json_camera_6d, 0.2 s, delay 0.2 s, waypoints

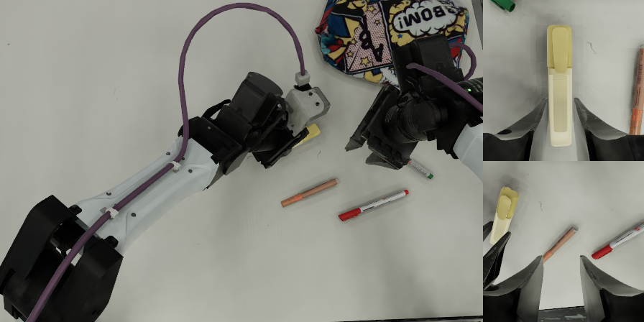R 206 -21 674, -9 4 99, 83 56 6, 36. L 80 -33 752, 65 -8 75, 47 82 -33, 23. Camera 758, -1 -27 -96
{"right": {"position": [0.206, -0.021, 0.674], "rotation": [0.552, -0.829, 0.083, 0.829, 0.557, 0.055], "gripper": 0.036}, "left": {"position": [0.080, -0.033, 0.752], "rotation": [0.592, -0.571, -0.569, 0.474, 0.817, -0.327], "gripper": 0.023}}

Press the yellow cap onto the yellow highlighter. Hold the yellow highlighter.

{"right": {"position": [0.208, -0.070, 0.690], "rotation": [0.262, -0.932, -0.251, 0.965, 0.252, 0.070], "gripper": 0.035}, "left": {"position": [0.078, -0.025, 0.772], "rotation": [0.601, -0.577, -0.553, 0.475, 0.814, -0.333], "gripper": 0.045}}
